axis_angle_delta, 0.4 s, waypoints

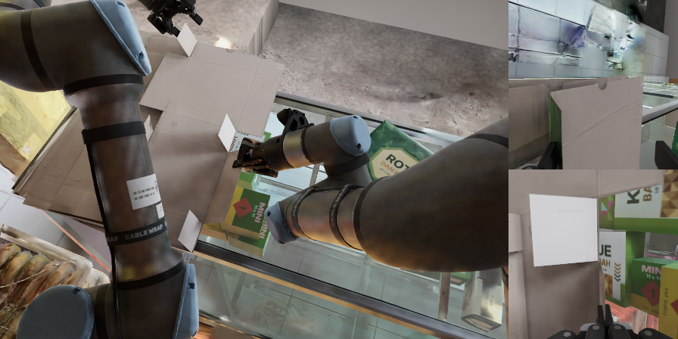R 447 192 36, -4 75 -66, 4 -66 -75, 2. L 773 441 103, 4 -71 -70, 5 -70 71, 87. Camera 5 -2 811, 49 17 -86, 32 -95 0

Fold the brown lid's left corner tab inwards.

right rotation: -0.38 0.17 0.91 0.1; gripper: 0.0
left position: 0.1 -2.2 0.9; rotation: 0.45 -0.90 0.01 0.4; gripper: 8.7
